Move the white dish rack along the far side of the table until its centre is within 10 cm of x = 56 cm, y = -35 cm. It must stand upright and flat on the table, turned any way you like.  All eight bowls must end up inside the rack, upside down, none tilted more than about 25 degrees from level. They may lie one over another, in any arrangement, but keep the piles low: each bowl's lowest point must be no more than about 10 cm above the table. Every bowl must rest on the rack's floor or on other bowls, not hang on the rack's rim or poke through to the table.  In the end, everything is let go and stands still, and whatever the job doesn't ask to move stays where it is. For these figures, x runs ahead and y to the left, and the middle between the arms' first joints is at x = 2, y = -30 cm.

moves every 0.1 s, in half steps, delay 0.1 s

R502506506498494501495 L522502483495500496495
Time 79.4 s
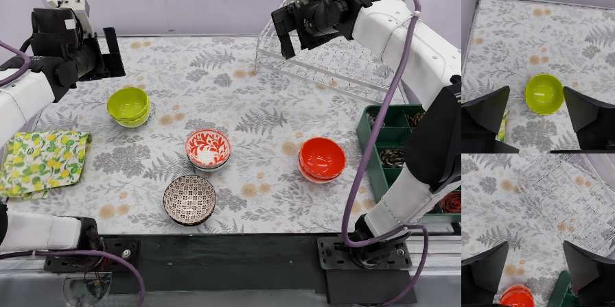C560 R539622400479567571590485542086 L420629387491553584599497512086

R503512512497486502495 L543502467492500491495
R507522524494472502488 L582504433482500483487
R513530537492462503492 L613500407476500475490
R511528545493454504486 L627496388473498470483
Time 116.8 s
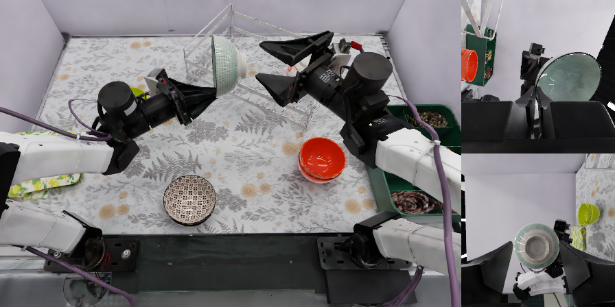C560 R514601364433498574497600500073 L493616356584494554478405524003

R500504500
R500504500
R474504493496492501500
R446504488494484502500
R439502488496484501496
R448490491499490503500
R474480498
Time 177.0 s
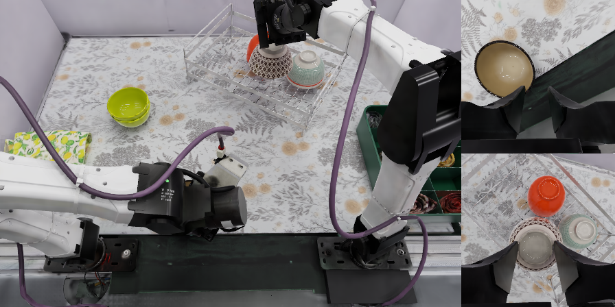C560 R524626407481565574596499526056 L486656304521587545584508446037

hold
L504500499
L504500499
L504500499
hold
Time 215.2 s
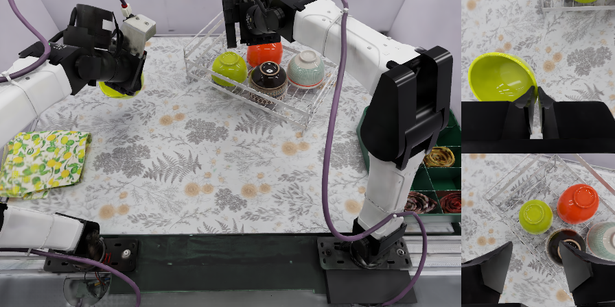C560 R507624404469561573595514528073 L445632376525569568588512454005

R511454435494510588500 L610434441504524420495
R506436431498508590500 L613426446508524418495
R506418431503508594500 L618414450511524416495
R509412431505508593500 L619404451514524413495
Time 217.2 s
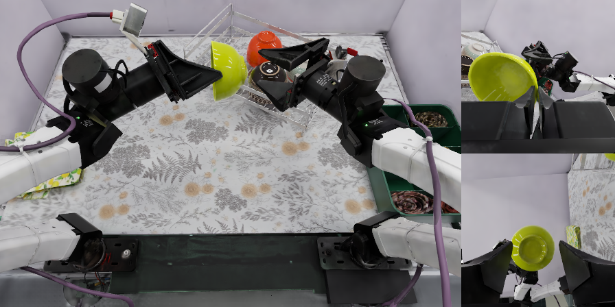C560 R514607366433504574499600495073 L494596350586483548528435429005

R493472490509496506500 L500490500504498495495
R493472490511496505500 L500492500
R494474492511496505500 L500496500
R497480492508498504500
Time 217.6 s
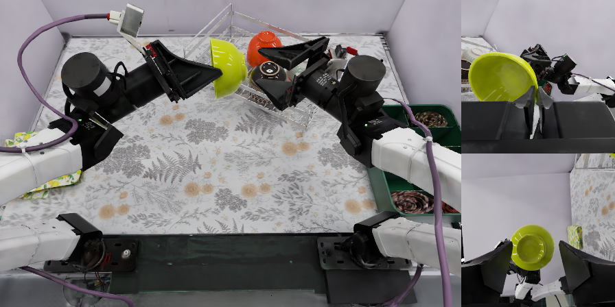C560 R514606365433502574498600496073 L494594350585480549527436428005

R498486494505498504500
R499494496
R499498496
hold
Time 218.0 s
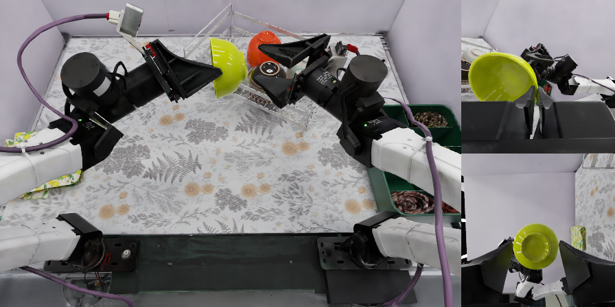C560 R513604365432498574496600499073 L494594350585479549527436428005

hold
R502504499
R502506499
R500506500
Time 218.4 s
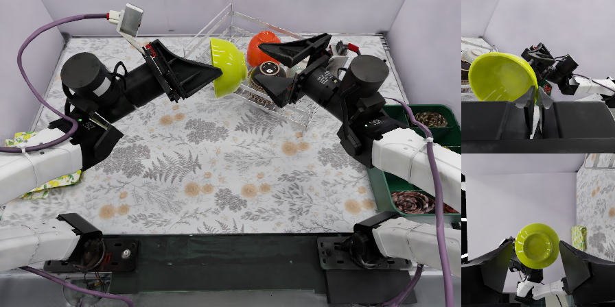C560 R514603365432497574496600500073 L494594350585480549527436428005

R500506500
R500506500
R500508500
R500506500
R500506500
R500506500
R500506500
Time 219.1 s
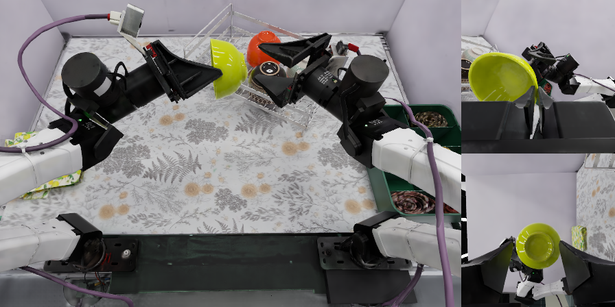C560 R514603365432497574496600500073 L494595350585480549527436428005

R500506500
R500506500
R478504496498490497500
R454502492496480493500
R446502491497480495500
R449498496498486497500
R470500498499494498500
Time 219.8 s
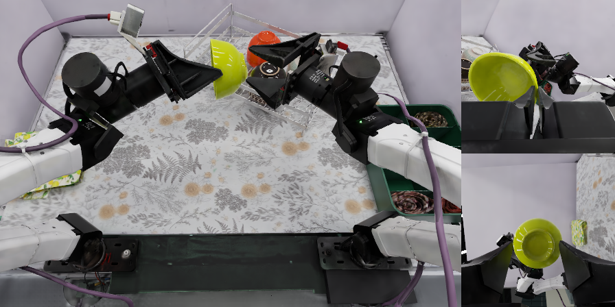C560 R508604363427500569497600497073 L494595350585480549527436428005

R486494504
R495492511502502499492
R498492511502502499492
R498492511502502499494
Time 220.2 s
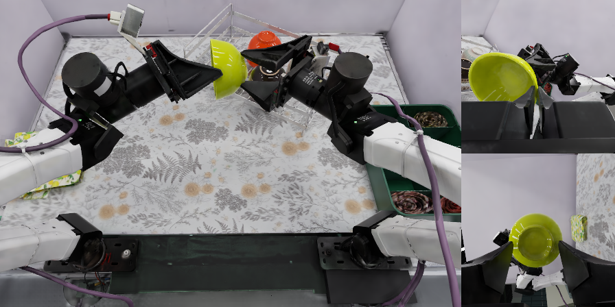C560 R505604362425501566498600496069 L494595350585480549527436428005

R498492511
R498494511
R498494508
R501494504504502499460
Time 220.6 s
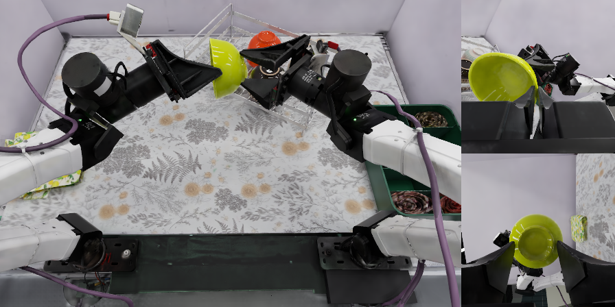C560 R505604363425501566498600496066 L494595351584480550528436428005

R502494503504502499460
R501492502506500501460
R500490500504500502460
R500490500504500502460
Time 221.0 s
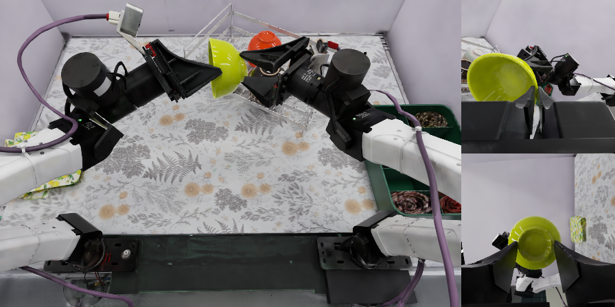C560 R505604363426502567499600496057 L494595351584480550528436428005

R499490498
R500490500
R500492500
R500492500
R500492500
R500492500
R500492500
R500494500
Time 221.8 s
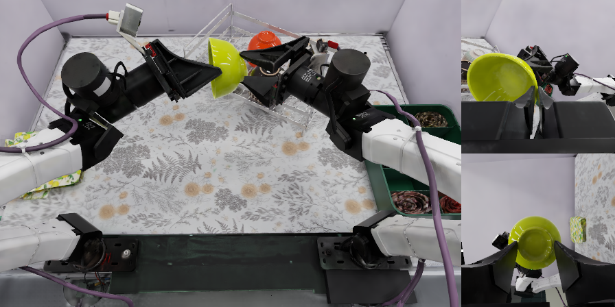C560 R505604363426502567499600496057 L494594351584480550528436428005

R500494500
R501494497
R501494497
R501496497
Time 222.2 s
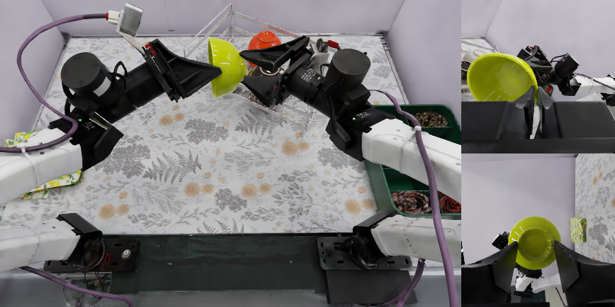C560 R505604363426501567499600497057 L494594351584479550528437428005

R502496499
R501496497
R501496497
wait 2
L502504499498502501521
L502504499498502501521
L500504500498502501519
R500508500 L495498511502494499500
R500512500493500497490 L494496516503490498500
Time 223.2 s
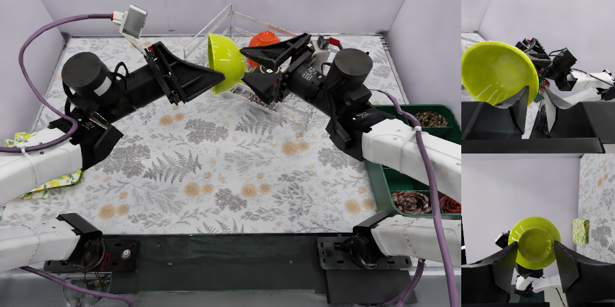C560 R505602363426498567497600500057 L495595348587481546524435427025

R500514500493500497490 L492494517503490498500
R500514500493500497490 L494494516503490498500
R514514503493500497490 L481494511503492498505
R527514504495500496490 L467492505503492498505
